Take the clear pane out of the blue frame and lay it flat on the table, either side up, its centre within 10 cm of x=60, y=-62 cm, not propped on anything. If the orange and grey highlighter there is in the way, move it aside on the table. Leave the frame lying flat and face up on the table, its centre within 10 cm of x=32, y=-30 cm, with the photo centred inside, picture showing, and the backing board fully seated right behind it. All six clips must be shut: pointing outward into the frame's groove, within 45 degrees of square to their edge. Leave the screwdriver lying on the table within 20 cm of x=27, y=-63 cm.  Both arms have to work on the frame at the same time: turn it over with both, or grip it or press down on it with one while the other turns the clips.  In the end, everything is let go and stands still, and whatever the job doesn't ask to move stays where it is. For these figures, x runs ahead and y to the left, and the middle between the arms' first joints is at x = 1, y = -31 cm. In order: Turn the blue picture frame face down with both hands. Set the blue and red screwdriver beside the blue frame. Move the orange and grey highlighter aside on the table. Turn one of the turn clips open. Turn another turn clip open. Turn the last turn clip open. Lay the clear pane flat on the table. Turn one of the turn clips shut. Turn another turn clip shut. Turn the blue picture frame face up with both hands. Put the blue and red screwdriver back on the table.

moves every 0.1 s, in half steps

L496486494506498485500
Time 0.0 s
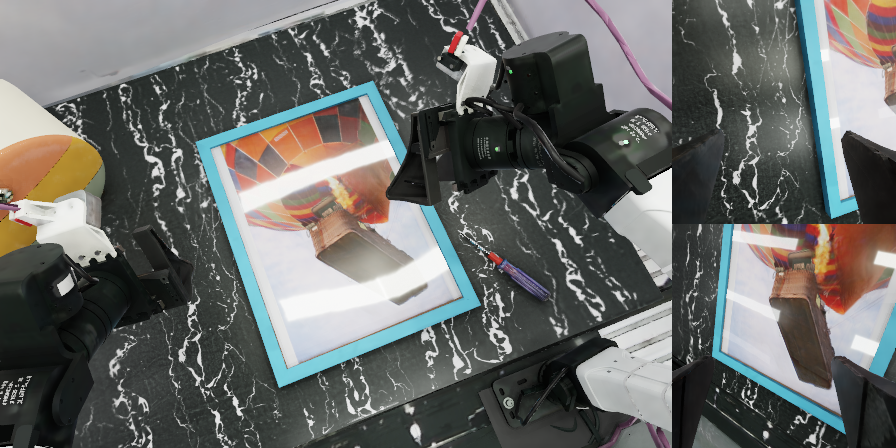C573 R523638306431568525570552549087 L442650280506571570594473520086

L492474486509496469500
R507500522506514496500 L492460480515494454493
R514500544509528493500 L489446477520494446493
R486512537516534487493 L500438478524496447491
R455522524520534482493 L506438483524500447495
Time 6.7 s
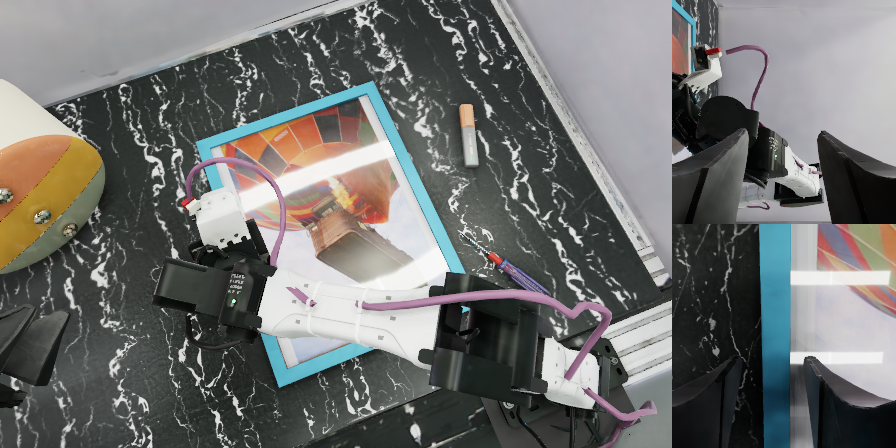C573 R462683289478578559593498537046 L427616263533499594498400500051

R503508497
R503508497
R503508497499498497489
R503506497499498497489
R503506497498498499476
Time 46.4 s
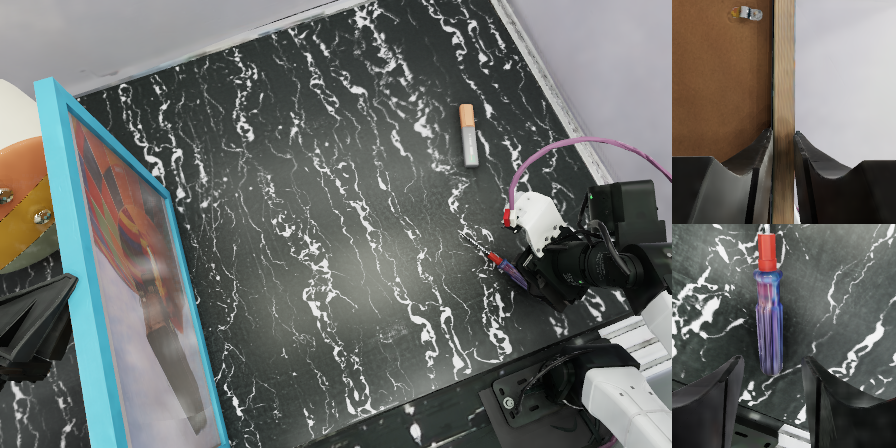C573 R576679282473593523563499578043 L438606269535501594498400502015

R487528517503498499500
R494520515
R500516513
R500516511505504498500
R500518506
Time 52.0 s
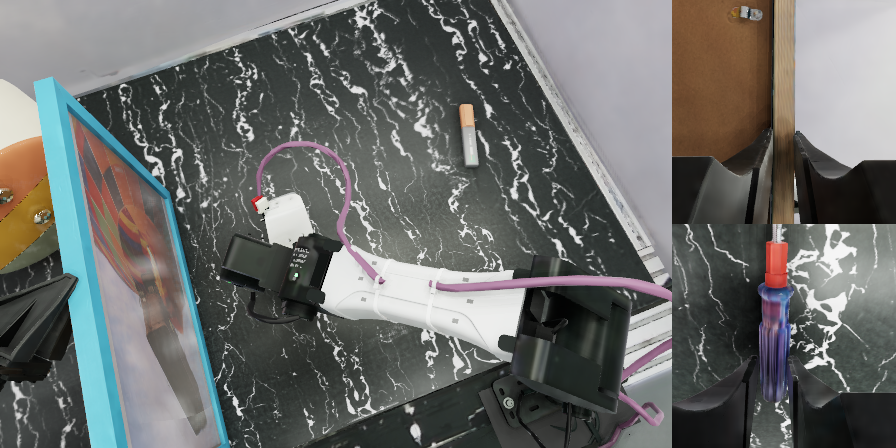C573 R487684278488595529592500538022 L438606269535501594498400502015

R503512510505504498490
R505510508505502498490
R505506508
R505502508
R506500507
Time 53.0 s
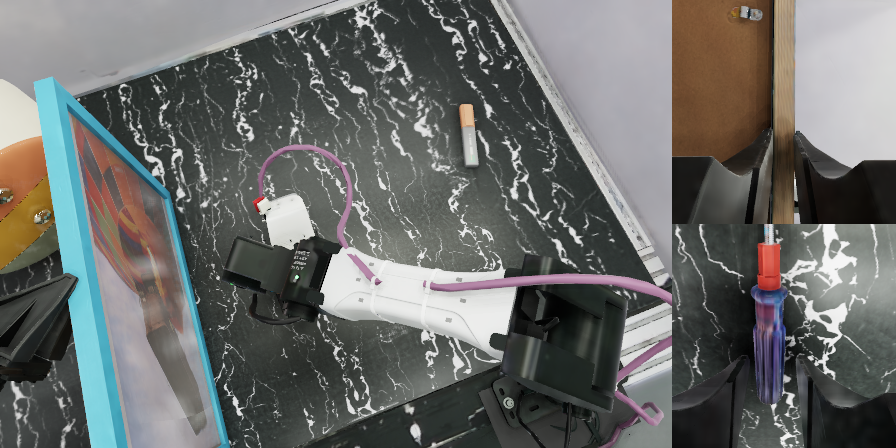C573 R487686280489594531593499537036 L438606269535501594498400502015

R504490501501502498507
R499474502500500500505
R497460501
R496440500
R493422502
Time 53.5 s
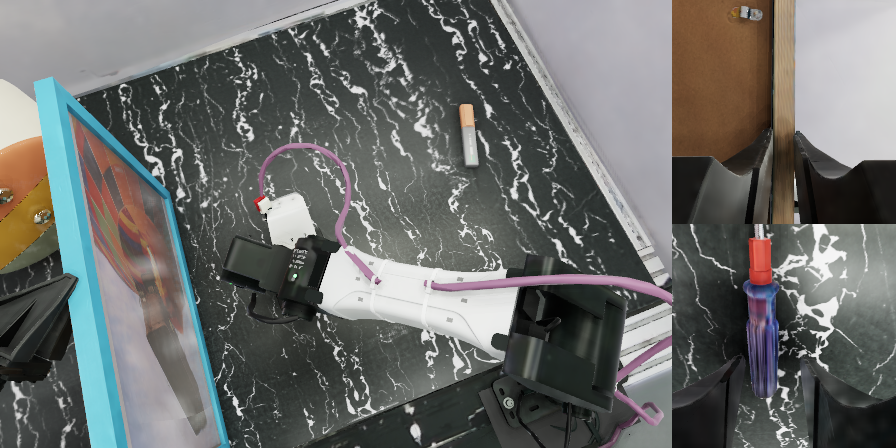C573 R488685280491595531593497537042 L438606269535501594498400502015

R503416514500502504500
R519418524500504504500
R544428542500508504500
R559436560500510504500
R552448556500508504500
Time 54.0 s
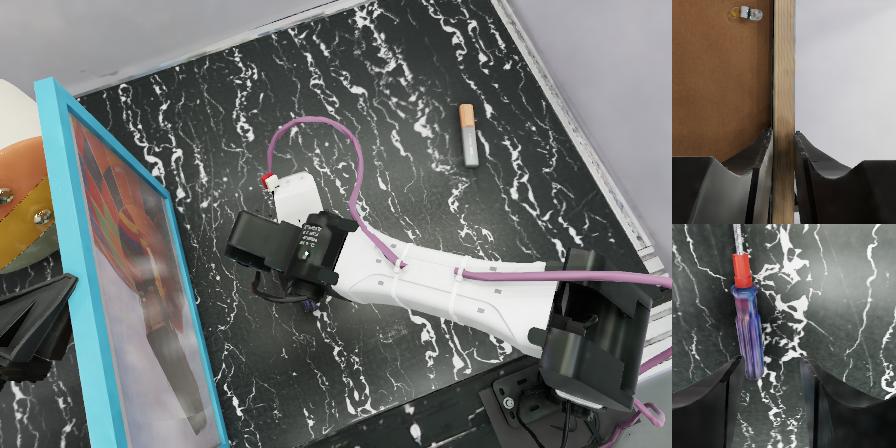C573 R492676286491594532595498532042 L438606269535501594498400502015

R561466553499504502500
R563480547498502499500
R569484549497502501500
R569478562499504504500
R563472564499502508500
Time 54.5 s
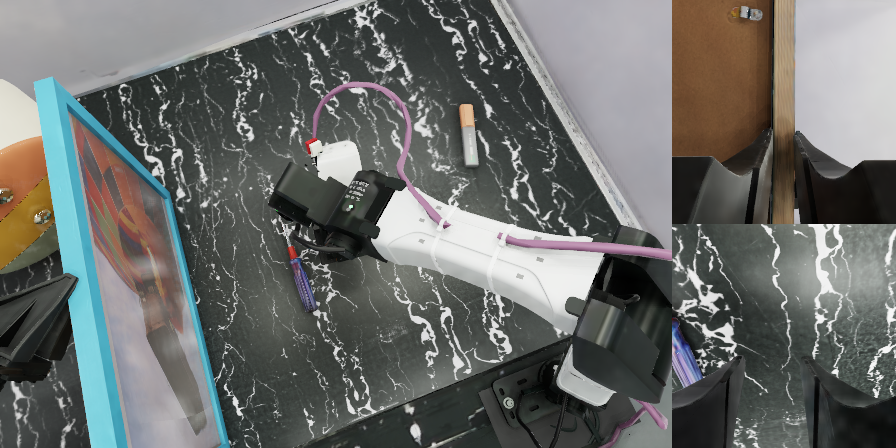C573 R506675296498595532597494525042 L438606269535501594498400502015

R554472561500500511500
R552474560500500511500
R554476561500500511500
R550478559500498511500
R554478561500498511505
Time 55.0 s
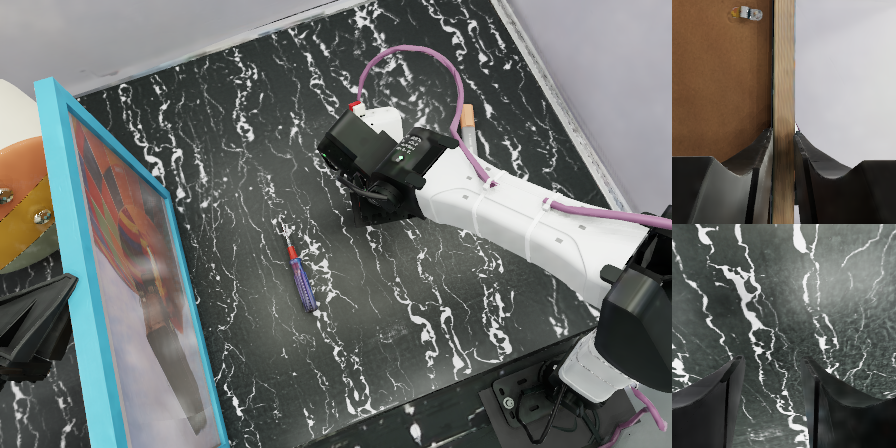C573 R518674309500595532598494519042 L438606269535501594498400502015

R553476563500498511505
R550476559500498511500
R552476562500498511500
R553476565502498511500
R548474565502498511500
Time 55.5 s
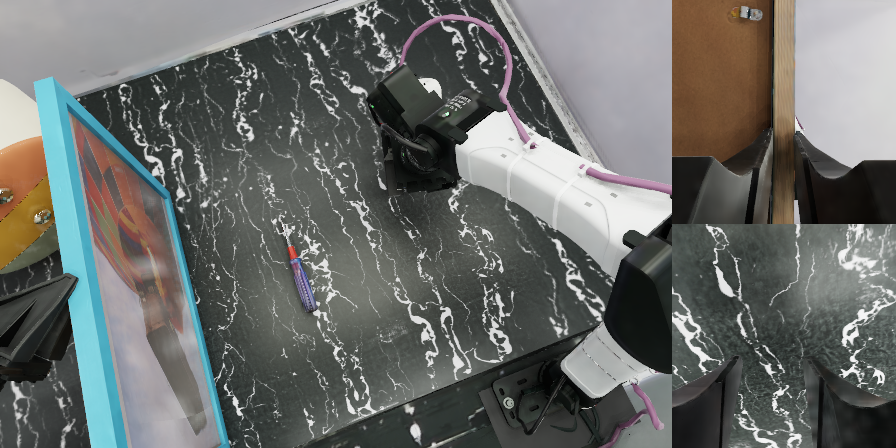C573 R532674320501595530599494513046 L438606269535501594498400502015

R549474569505500510500
R545474573505498510500
R542476576505498510500
R546480577505498510500
R549486576503500510500
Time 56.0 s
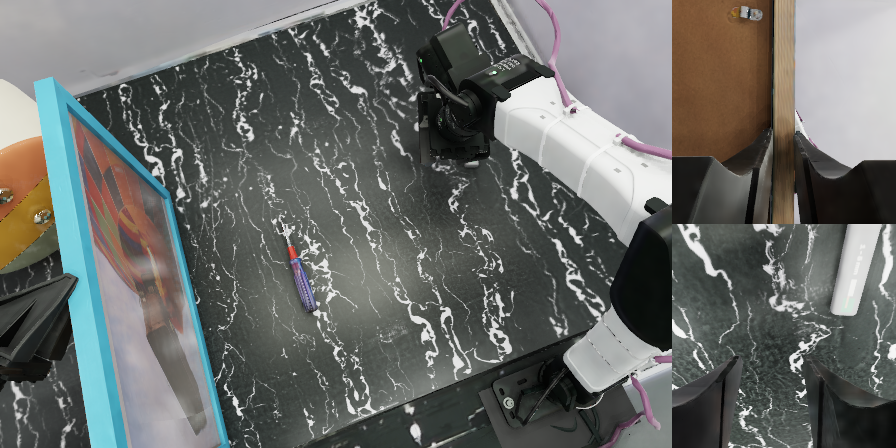C573 R544673332502595531600495507046 L438606269535501594498400502015

R547486573503498510500
R543486574503498510500
R538486565503498510500
R531488554504498508500
R521488540502496507500
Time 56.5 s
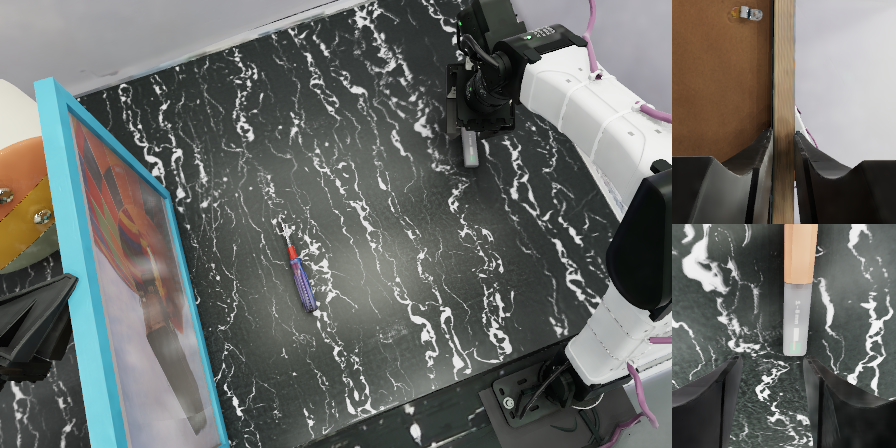C573 R553673342503595532600496503046 L438606269535501594498400502015

R513492533502498507500
R510494529501498509500
R509496527501500509500
R510496525501500509500
R507494526504500508500
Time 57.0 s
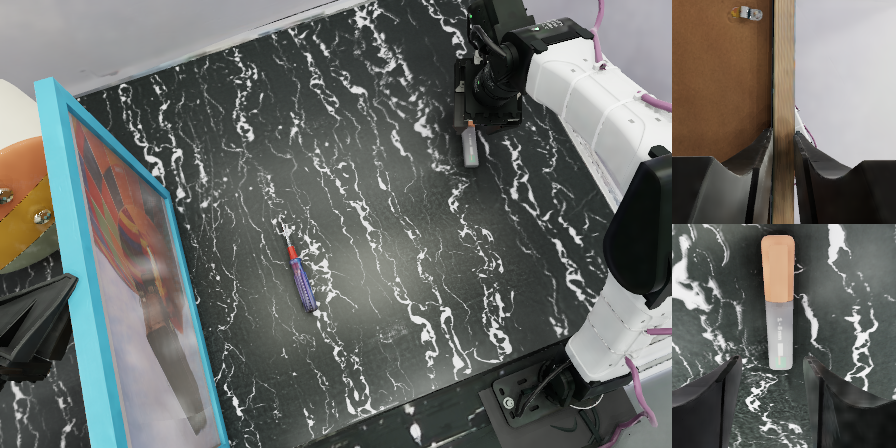C573 R557675346504595531600496500046 L438606269535501594498400502015

R500496522504498508500
R497498520505498508500
R495502519505500508500
R495500519505500508500
R496500518504500508500
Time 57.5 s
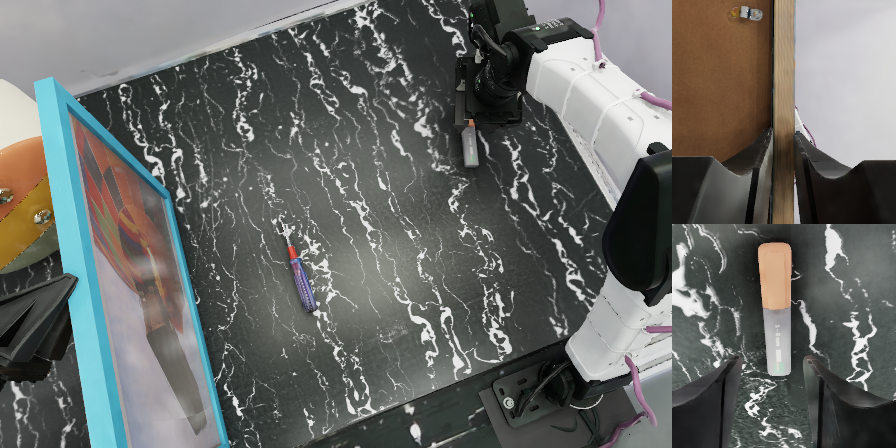C573 R557675347504595531600496500046 L438606269535501594498400502015

R497500514504498508500
R497500514504498508500
R497496514504498508500
R498496512504498508500
R496498509502500507500
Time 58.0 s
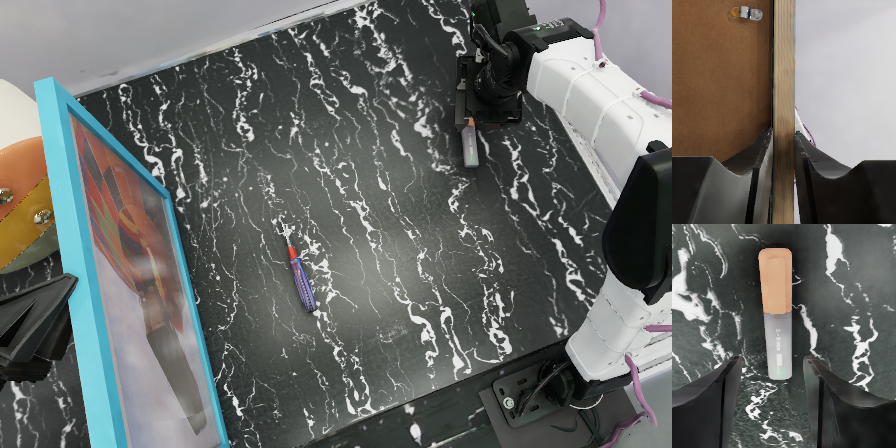C573 R557676347503595531600497499046 L438606269535501594498400502015

R497498507
R494498504
R497498503
R497498503
R499496504
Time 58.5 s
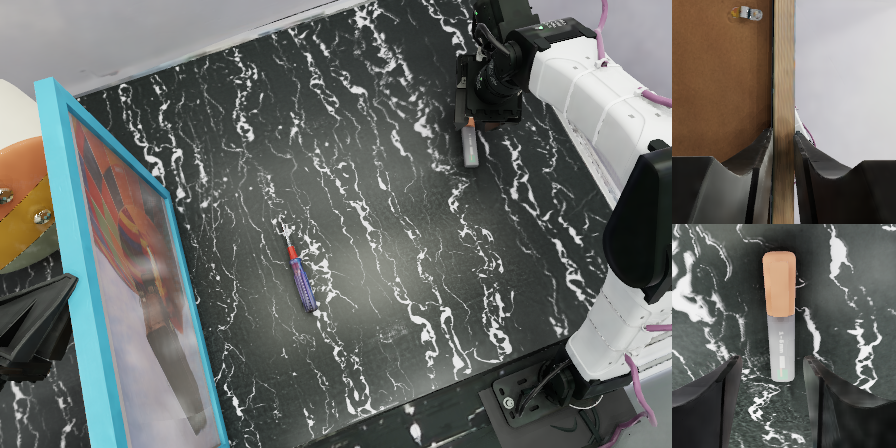C573 R557676348500595532600500499046 L438606269535501594498400502015

R499496502
R499496502
R500494504
R500494504
R499496502
hold
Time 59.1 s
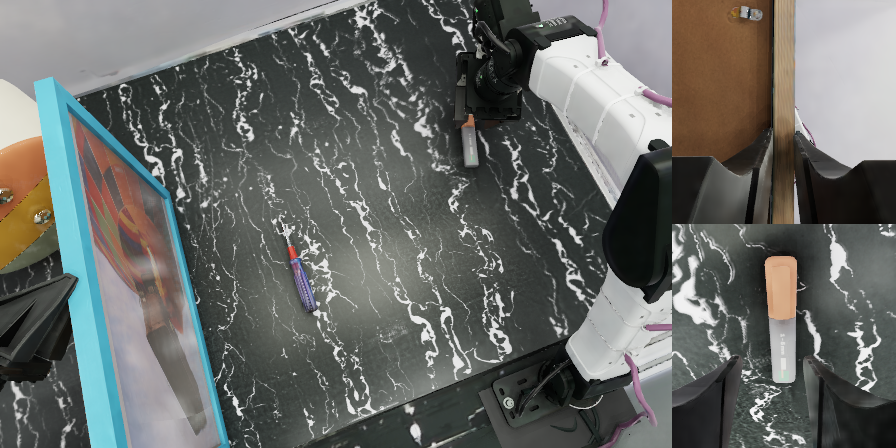C573 R557675349500595532600500499046 L438606269535501594498400502015

R501502496
R501502496
R501502496
R501502496
R501502496
R501502496
R501502496
R501502496
R503528503503496499500 L502516511491490507490
R507556509504492500500 L504534523481480516490
R508564507503492499500 L520530531479478526490
R507558505500494500500 L525526537477474534490
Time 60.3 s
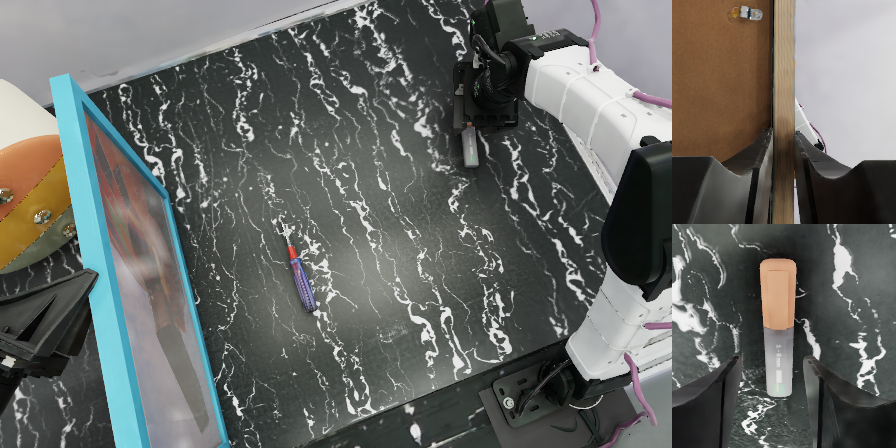C573 R557680348500595532600499502046 L442606270535504594504400503015

R504538506 L531526542475472538490
R500524504 L536524541478472543490
R502518501 L543526540479476544490
R500516500 L547524541481480544490
R501512498 L527522536486482537490
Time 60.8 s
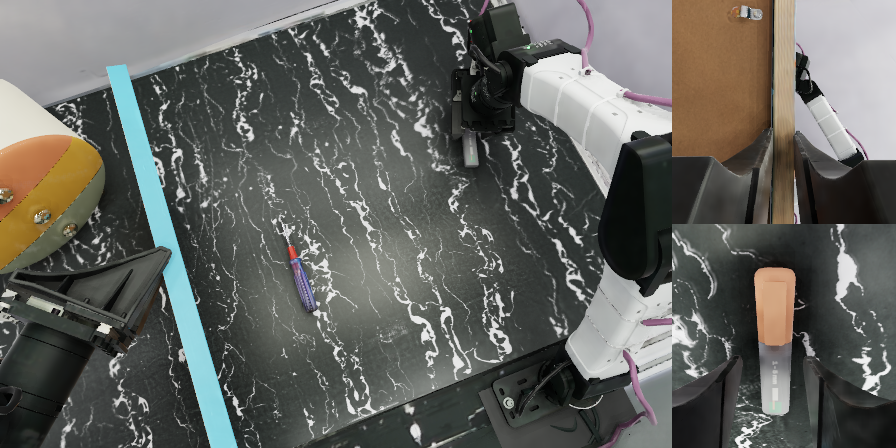C573 R558685349500594533600499503046 L459608276528520594526404513015

R500510500 L529522536489484536490
R501508498 L534522534490486537490
R501508498 L535518532491488535490
R501508498497500501484 L545520534493490536490
R501508498497500501484 L548518533493492536490
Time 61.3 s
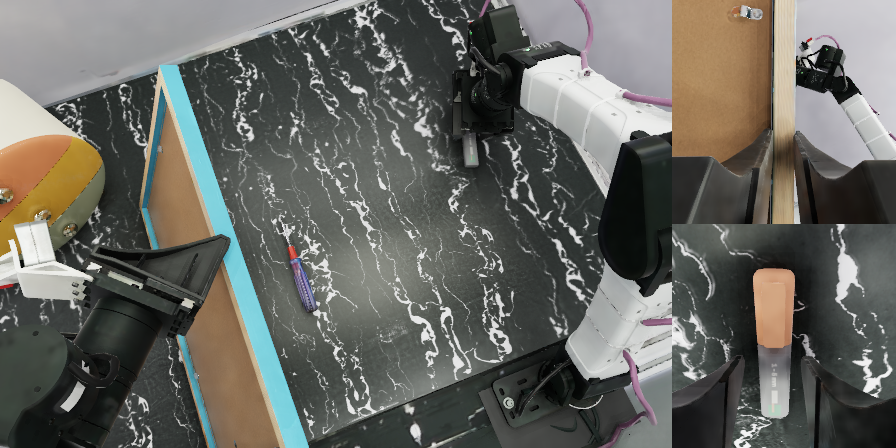C573 R558685349500594533600499503037 L471613280523532592542412520015

R500504500499500502487 L540514530494492532490
R500504500499500502468 L543520533496494535490
R500504500500500500469 L545522534496494535490
R501504498498500499479 L539516532497496531490
R501504498498500499479 L543524533497496535490
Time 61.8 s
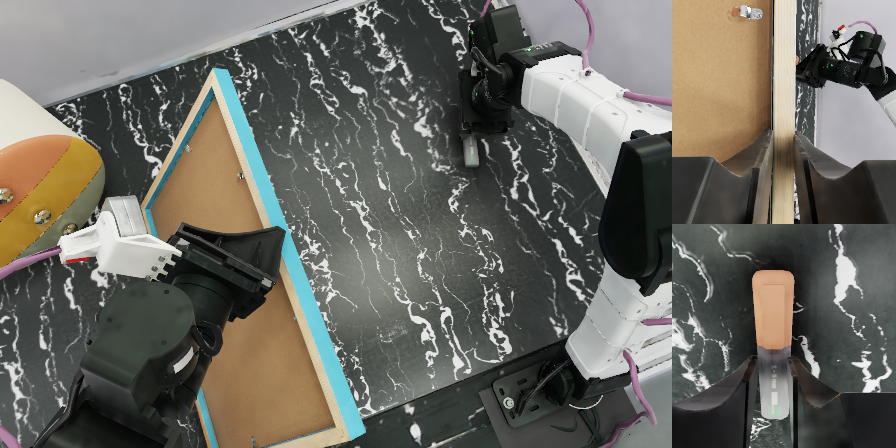C573 R558686349500594533600499503022 L482619284518541589555420525015

R501504498498500499479 L544528531497496537490
L538522529499496532490
R504506482493500497490 L539530532497496535490
R508508467484500496490 L539534534497496537490
R510508463482500496490 L533526532498496533490
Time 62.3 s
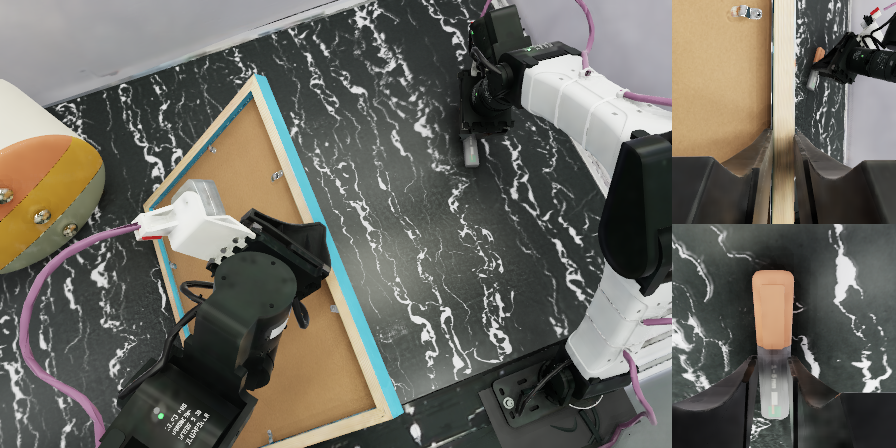C573 R558686349500594533600499503022 L494628288511549586567433530015

R505482474488492498490 L533538532497496537490
R500456487494486498490 L532544529495498541490
R499448491496484499490 L524536526495498537490
R514434486504480501490 L526546527493498540490
R531422480511476504490 L524552526493498542490
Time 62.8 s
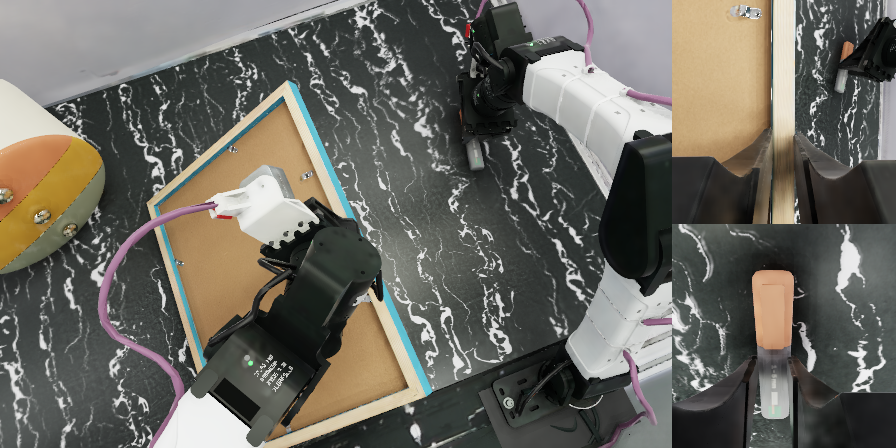C573 R559684346499596529599498511022 L503638292503555583576445533015

R536420477514478503490 L519546524494500538490
R545428459512478502490 L516548519494500538490
R545446448510476502490 L510546514495502537490
R550470429504474501490 L509544516495500537490
R542474445504480501490 L503538514496502535490
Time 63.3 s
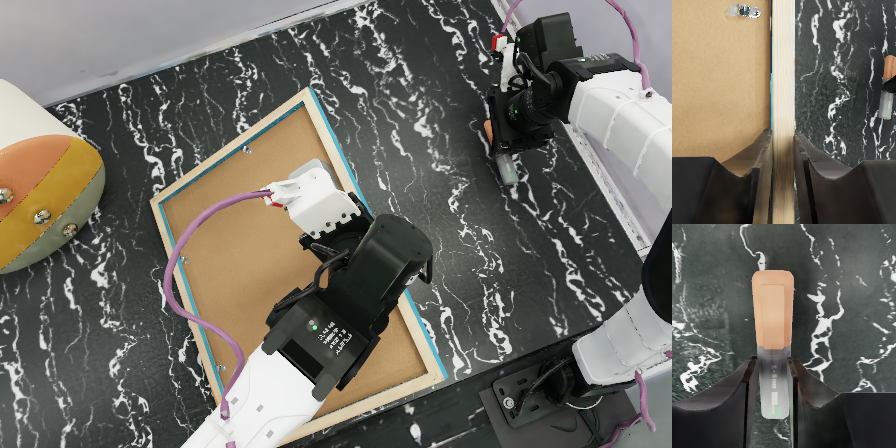C573 R570678336495596528598499521022 L510647296497559581583456536015

R541470453507478503490 L502540511494502534490
R541468453507478503490 L500538511494502534490
R547472438506474502490 L502540511494502534490
R538470450507478503490 L499536508494502532490
R539472448507476503490 L500534506495502530490
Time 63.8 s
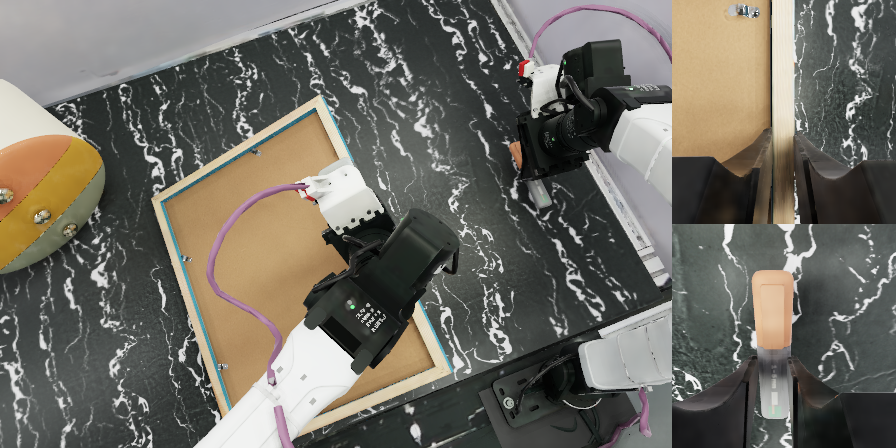C573 R580677326491596528595499531022 L513655297492562578586465536015

R539476442505476504490 L499532508496502528490
R548480428503474503490 L503534510496502528490
R536480443503478503490 L499528508497502526490
R544476457510484502490 L498526506497504525490
R552476468517490500490 L498522506499504521490
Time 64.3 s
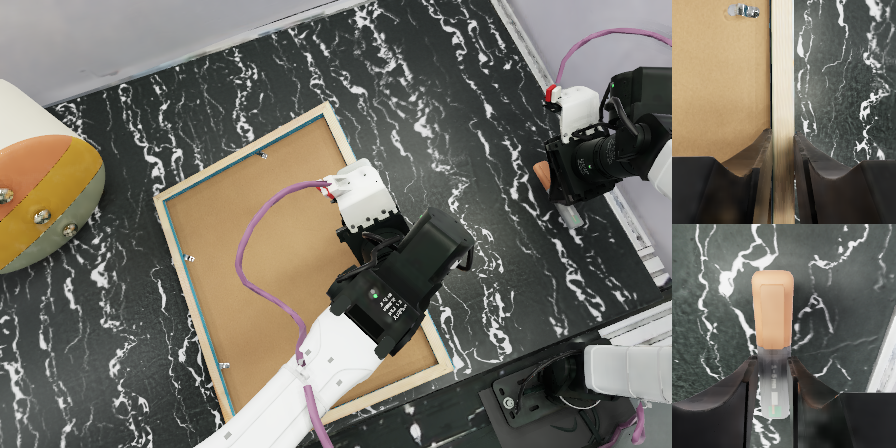C573 R588676317489595528592499539022 L516660298488563577588472537015

R560476471520496499490 L498518506499504521490
R551498468515500499490 L498514506499504519490
R531522469510500502490 L494510504500504517490
R514532473503500503490 L492504505501502515490
R504528484 L492502505501502515490
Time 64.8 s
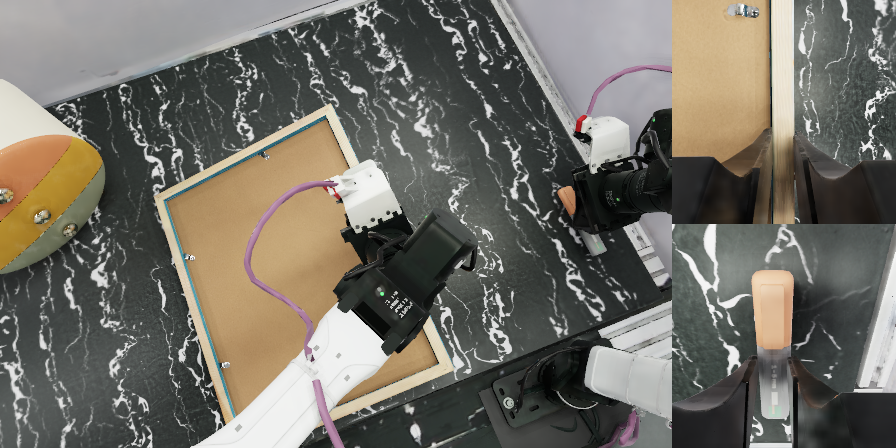C573 R599681307490595530593499536022 L517662298487564576589474537015

R497516503507498503490 L492502505501502515490
R493516508507496503490 L490500505501502515490
R492520504503498503490 L490500503501502515490
R493516502 L487500501501502513490
R493514502502498505490 L485498501501500513490
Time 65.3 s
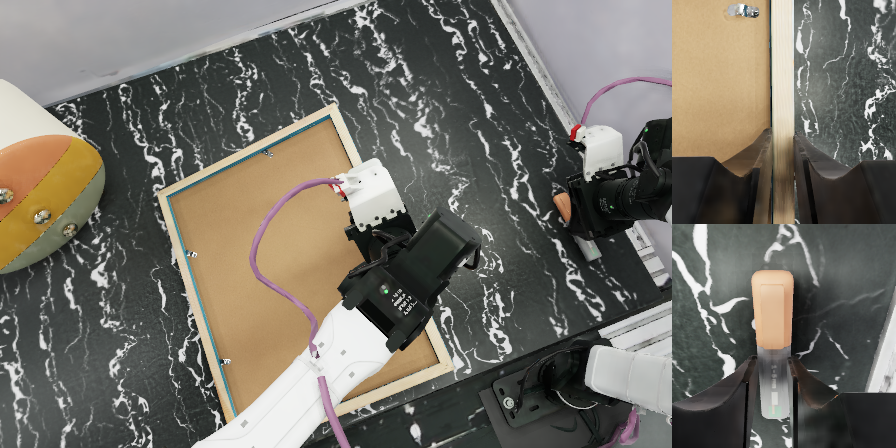C573 R599685306490595529593499536022 L518663299488564576590475535015

R493506502 L485498501502500511490
R493504502 L485496501502500511490
R492502499 L485496501503498510490
R492502499 L487498501502498507490
R492502499500498504514 L489498500502498505490
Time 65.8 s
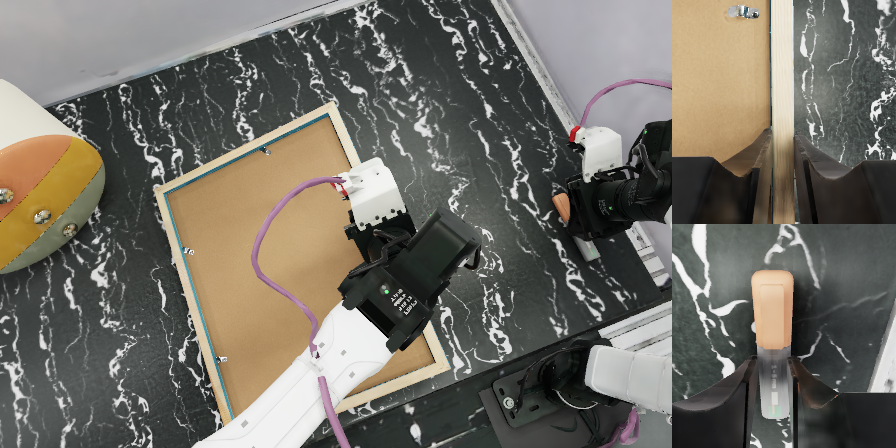C573 R599686306489595530593499536022 L516663299486562577591478535015

R492502499500498504508 L492500499
R491502496499498504519 L494500498
R491500495499500504510 L497502497
R489496489496500505515 L497502497
R487494482493500506508 L499502497
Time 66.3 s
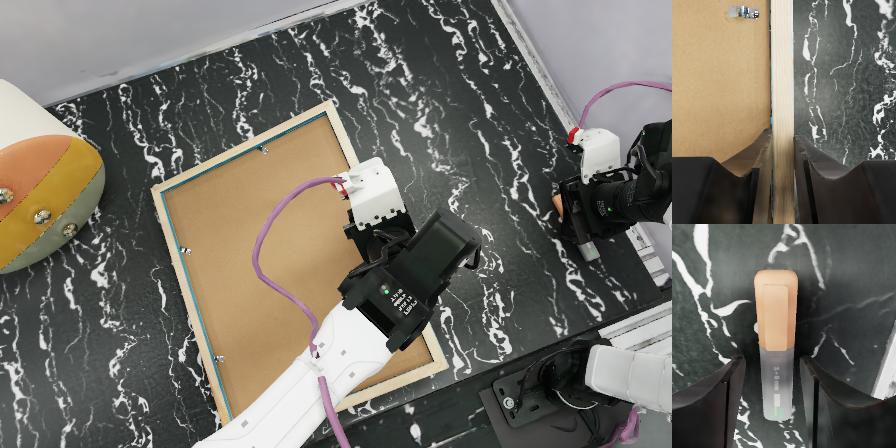C573 R598686306488595529593500537044 L516663299485562577591479535015

R486482474489500507505 L499502497
R485472467486500508500
R488450474490500505500
R495434492
R500426506
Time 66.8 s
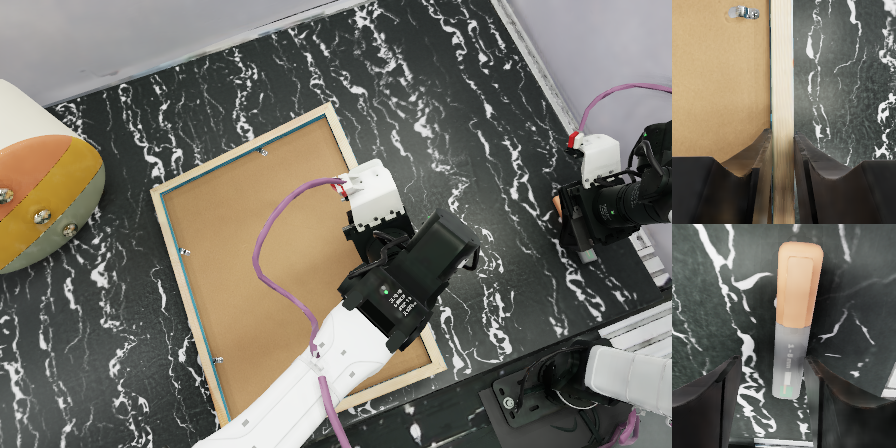C573 R597683302486596523593505537046 L515663299484562577592480535015

R501434513507500498500 L502496501
R500446511507500498500 L502496501
R501454509507500498500 L502496501
R501456513509500499500 L503496499
R502456518509500499500 L503496499
